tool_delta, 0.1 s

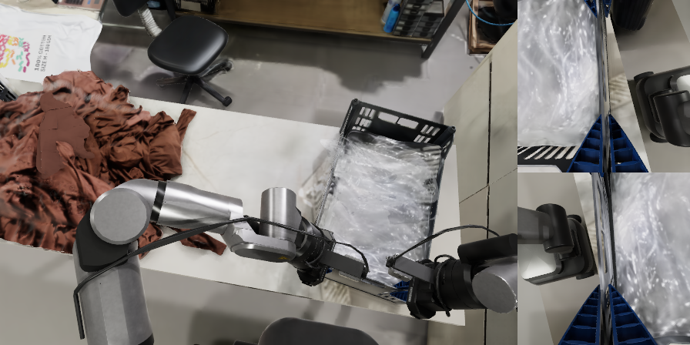R 315 845 71, -37 93 1, 37 14 92, 9. L 164 846 126, 50 86 -13, -37 8 -93, 7. Camera 988, 0 92 40, 100 0 0

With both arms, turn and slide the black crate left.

R514499504502499491494 L488516490501495492494
